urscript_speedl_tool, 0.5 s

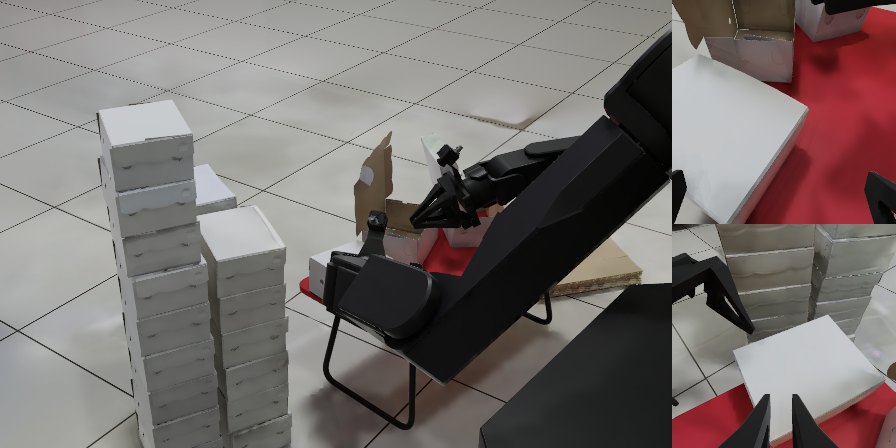R 131 713 1276, -90 38 -22, -24 0 97, 12. L 67 769 1187, 28 49 83, 95 -1 -32, 100. Camera 871, -1 49 87, 100 1 0

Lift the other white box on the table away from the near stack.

speedl(in_tool([-0.105, 0.005, -0.001, -0.14, 0.12, 0.07]), a=5) # right
rq_move(227) # right
speedl(in_tool([-0.038, -0.027, -0.019, 0.27, 0.07, -0.15]), a=5) # left
rq_move(0) # left
